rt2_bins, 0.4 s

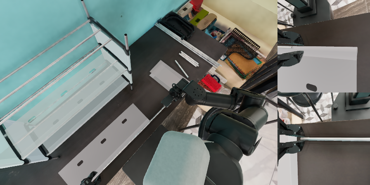R 243 -374 23, -1 -7 -100, 100 -3 -1, 9. L 264 315 25, 12 -27 -96, 99 -3 13, 15. Camera 206 16 996, 24 -25 -94, -72 -69 0

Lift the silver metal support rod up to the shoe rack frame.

0 129 147 126 128 128 128 255 128 122 127 128 128 128 255
